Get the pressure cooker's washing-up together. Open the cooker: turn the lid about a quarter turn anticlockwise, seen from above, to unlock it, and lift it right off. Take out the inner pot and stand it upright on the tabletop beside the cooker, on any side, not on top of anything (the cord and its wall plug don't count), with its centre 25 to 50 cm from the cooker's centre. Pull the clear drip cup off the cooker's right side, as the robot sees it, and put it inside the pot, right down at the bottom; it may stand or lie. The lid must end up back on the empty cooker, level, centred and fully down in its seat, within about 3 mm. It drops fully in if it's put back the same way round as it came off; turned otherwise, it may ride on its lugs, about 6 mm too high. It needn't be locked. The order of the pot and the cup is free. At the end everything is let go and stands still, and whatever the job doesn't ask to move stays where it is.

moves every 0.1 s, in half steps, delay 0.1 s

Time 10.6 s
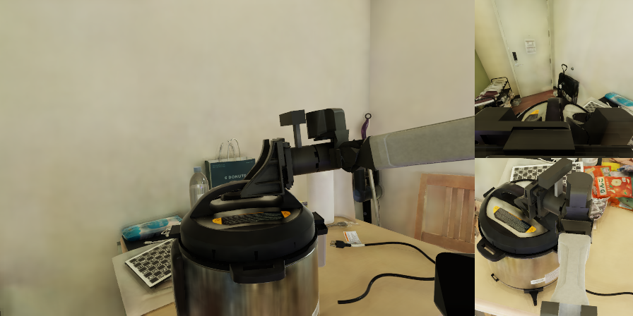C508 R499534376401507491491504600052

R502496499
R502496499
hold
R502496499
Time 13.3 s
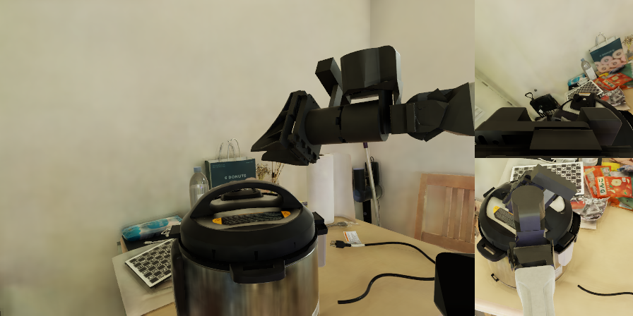C508 R507515368430507571559561553031

R479504490464570570500
R479510492466570574500
R480532498464570570500
R485552507462570567500
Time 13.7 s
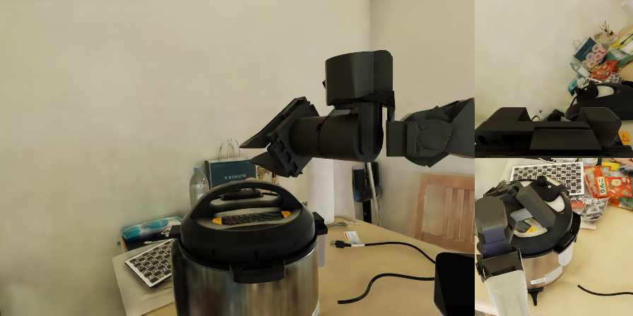C508 R502514362452501588547585525031

R494552509464570566500
R504562514473560569500
R514582517485550569500
R514582536493534552500
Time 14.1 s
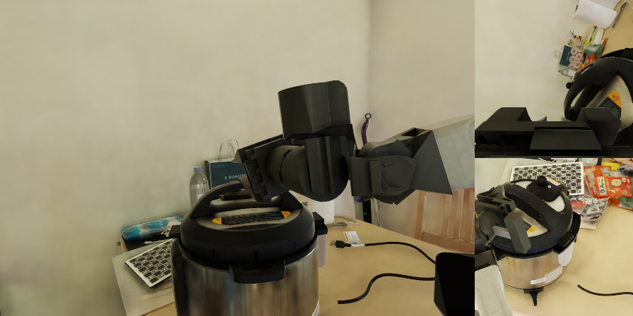C508 R499521362478505597522598500031

R506576551498522534500
R499548539501512521500
R503520527502508515500
R502512511502504511500
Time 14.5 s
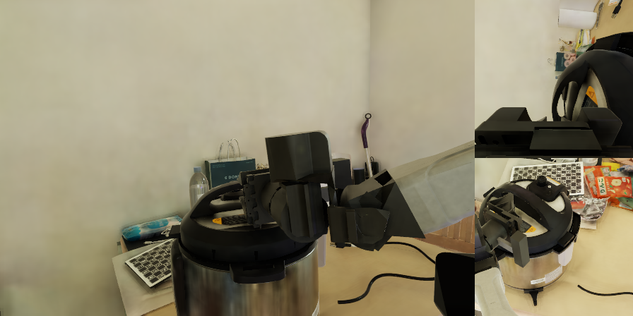C508 R500530368488504599507600497031

R497518499499502506500
R496524498
R496526498
R497526499
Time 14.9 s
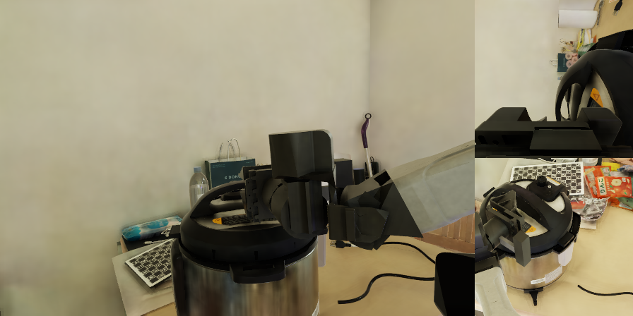C508 R501528369488502599502600498031

R497526499
R497520502
R498514501
R498504501
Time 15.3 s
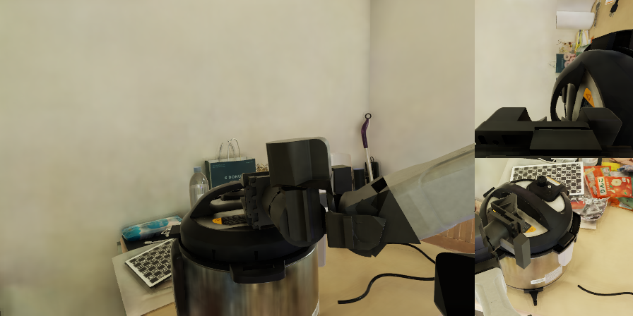C508 R500531369489503599503600497031

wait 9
R499492513
R497488525
R495488522
R495490529
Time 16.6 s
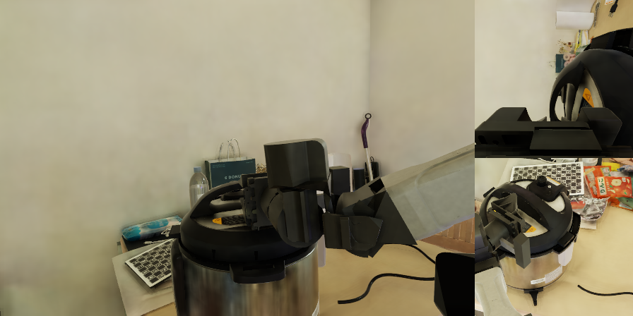C508 R500531370490503599502600497031

R495496529
R492498529
R492500521
R493498519
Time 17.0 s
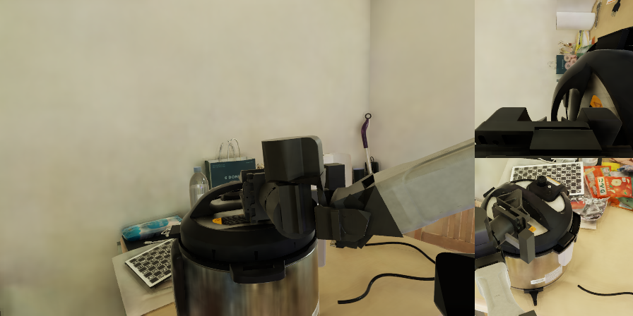C508 R500531374491503600502600497031

R492496517
R491494520
R492496521
R493496523
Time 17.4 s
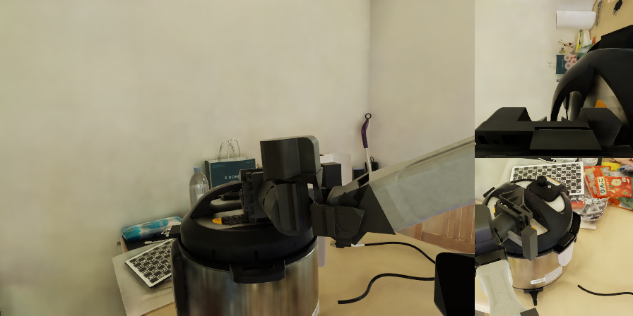C508 R500531377491503600502600497031

R494498516
R495498510
R495498503
R495496503
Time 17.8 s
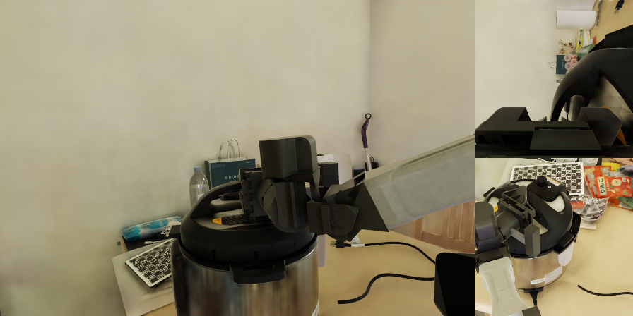C508 R500531379491504600502600497031

R495496503
R495496503
R495498503
R498498504
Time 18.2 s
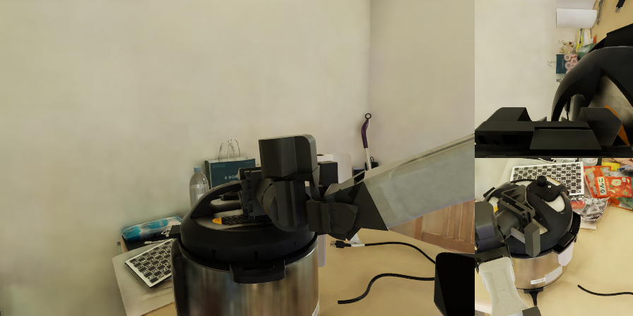C508 R499530379490504599502600497031

hold
hold
hold
hold
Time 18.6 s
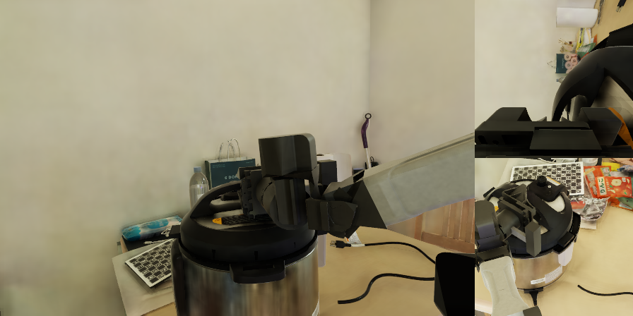C508 R499530379489504599503600496031

hold
hold
R500498500501500502469
R500500500501500502469
R500500500501500502483
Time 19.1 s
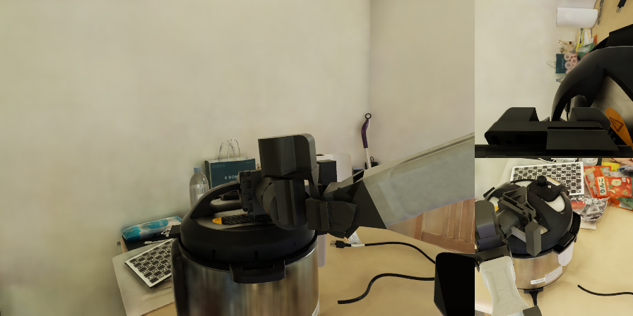C508 R499531379490504599503600496015

R501496497501500502488
R502496499501500502488
R500496500501500502488
R502496499
R501496497
R499496498
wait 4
R500452500505500504490
R502406499510500508490
R502360499510502508490
R502316499513504509490
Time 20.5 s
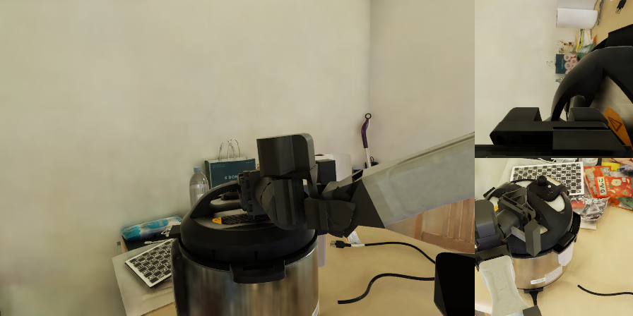C508 R499530380490505599505600496012

R507328496514504515490
R518352491514504522490
R530322491517506530490
R531330492516508532490
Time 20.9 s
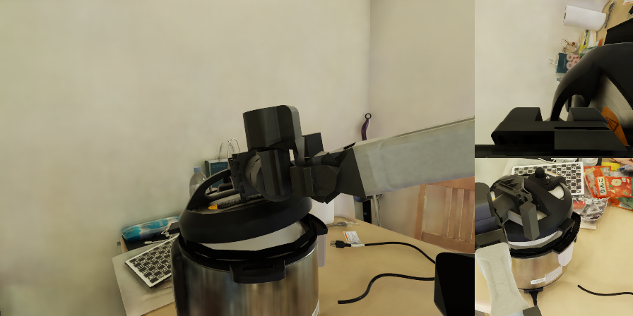C508 R495525381489508599517598494011

R534324490519508538490
R542330488521508544490
R543340489521508544490
R542342488521508544490
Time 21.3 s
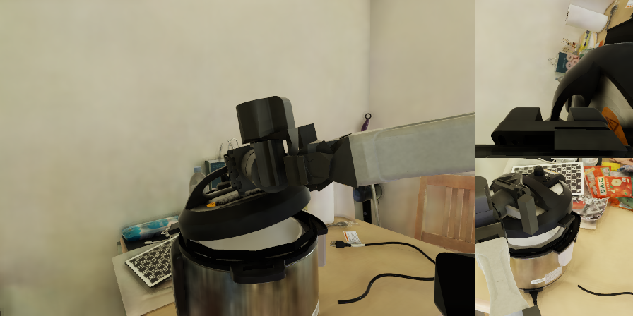C508 R494522381489508599520598494011

R542340488519508545490
R540344489521508544490
R540352489520508542490
R533330488519506538490
R525358487515502531490
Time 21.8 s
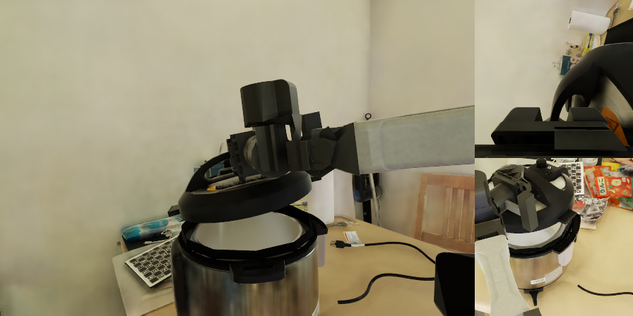C508 R496513381493504600513599497011

R514368489512500523490
R500410493505500511490
R485478498
R464538504495494489490
